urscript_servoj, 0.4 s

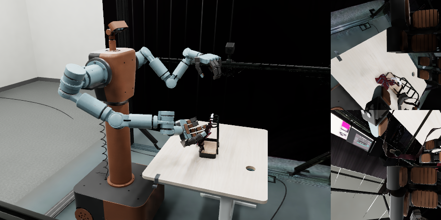R joints 152 -97 57 27 95 -62 -23, 597 -103 165, 95 8 31, 9 -100 -2, 84, tips -68 -61 115, -102 -166 116, -72 -167 115, -14 -82 62, 5 -92 54. L joints -131 -86 -112 105 -52 -82 -138, 534 246 387, 0 1 -100, 97 -23 0, 77, tips -76 68 113, -90 155 115, -66 168 113, -12 82 60, 8 92 52. Camera 851 -1410 766, -32 88 -34, 94 34 0
servoj([2.6602, -1.6943, 1.0035, 0.4763, 1.6571, -1.0872, -0.3965]) # right
rq_move(107) # right
set_thumb([-0.068, -0.061, 0.115]) # right
set_index([-0.102, -0.166, 0.116]) # right
set_middle([-0.072, -0.167, 0.115]) # right
set_ring([-0.014, -0.082, 0.062]) # right
set_little([0.005, -0.092, 0.054]) # right
servoj([-2.2855, -1.4997, -1.9621, 1.8398, -0.9038, -1.4297, -2.4159]) # left
rq_move(122) # left
set_thumb([-0.076, 0.068, 0.113]) # left
set_index([-0.090, 0.155, 0.115]) # left
set_middle([-0.066, 0.168, 0.113]) # left
set_ring([-0.012, 0.082, 0.060]) # left
set_little([0.008, 0.092, 0.052]) # left

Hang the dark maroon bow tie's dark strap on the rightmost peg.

servoj([2.5621, -1.7075, 0.9648, 0.5998, 1.6047, -0.8942, -0.3057]) # right
rq_move(119) # right
set_thumb([-0.069, -0.061, 0.115]) # right
set_little([0.005, -0.093, 0.055]) # right
rq_move(117) # left
set_thumb([-0.076, 0.068, 0.112]) # left
set_index([-0.089, 0.155, 0.115]) # left
set_little([0.008, 0.092, 0.053]) # left
